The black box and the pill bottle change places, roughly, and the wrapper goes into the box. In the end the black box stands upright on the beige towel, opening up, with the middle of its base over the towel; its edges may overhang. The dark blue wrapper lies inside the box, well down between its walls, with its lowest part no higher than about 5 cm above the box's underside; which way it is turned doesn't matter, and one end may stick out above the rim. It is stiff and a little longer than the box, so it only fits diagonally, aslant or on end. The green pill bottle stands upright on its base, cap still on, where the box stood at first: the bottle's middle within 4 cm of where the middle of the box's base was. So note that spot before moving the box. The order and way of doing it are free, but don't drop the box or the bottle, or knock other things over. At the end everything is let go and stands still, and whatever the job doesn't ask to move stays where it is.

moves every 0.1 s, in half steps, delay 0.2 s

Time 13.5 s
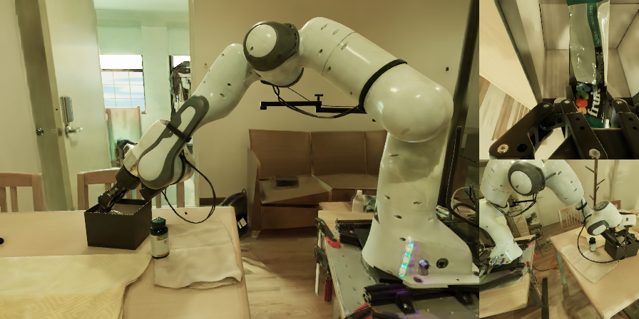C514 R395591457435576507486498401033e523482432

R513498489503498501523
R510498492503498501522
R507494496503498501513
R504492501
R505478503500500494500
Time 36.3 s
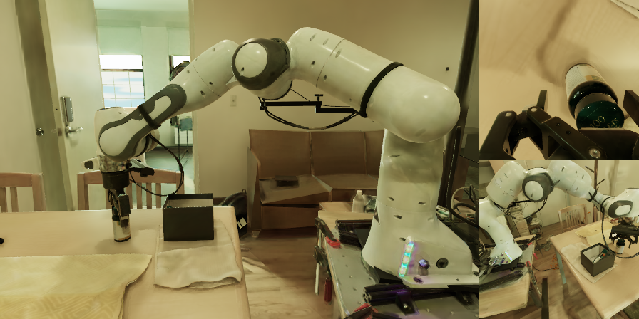C514 R408601453499600500561501420087e516490424

R512402492
R513402489
R516406486
R518422483
R520438483
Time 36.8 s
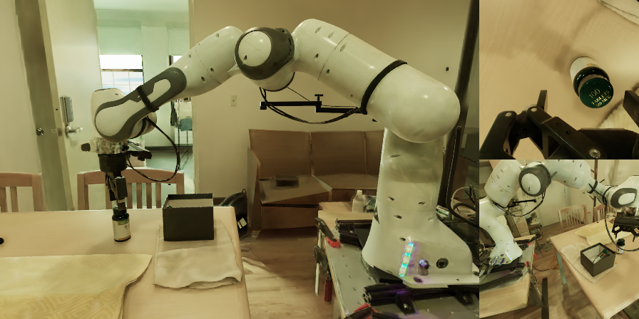C514 R407586455499600502560502420087e517484423

R520460485
R520478485
R520488485
R520490485
R520490485
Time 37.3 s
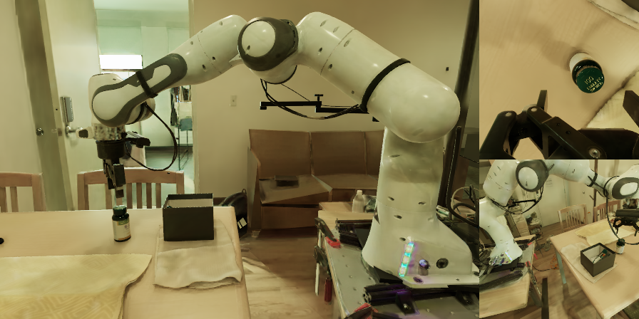C514 R406580455499600502560502420087e518480422

R520490485
R521492487
R521498489
R518504492
R513510494
R505512496
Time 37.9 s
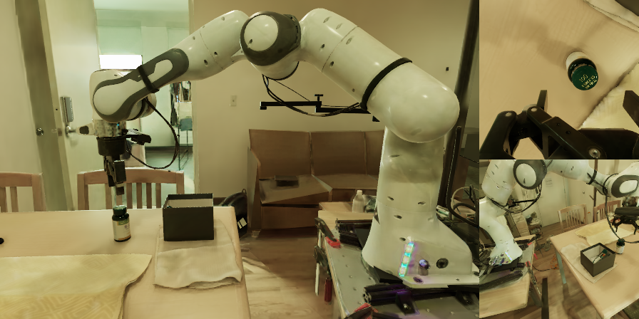C514 R408577453500600500560500420087e520478423

R499510498
R494504500
R492500503
R492498503
R494498502
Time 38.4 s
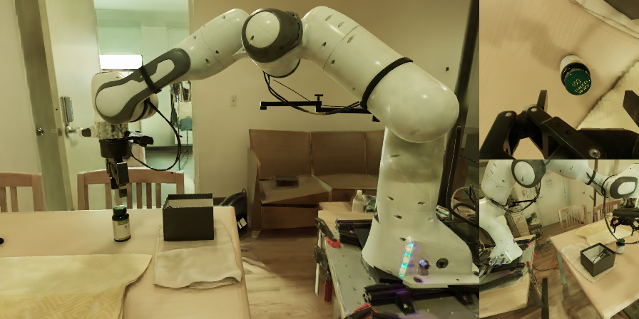C514 R410579452500600500560500420087e520477423

R494500502
R497500503
R496500501
R496500501
R496500501
R496500501
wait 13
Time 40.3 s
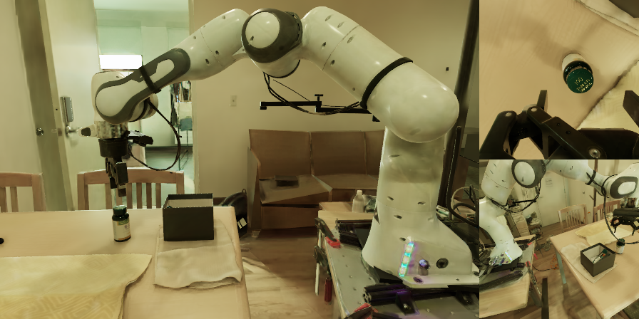C514 R409578453500600500560500420087e520477423

hold
hold
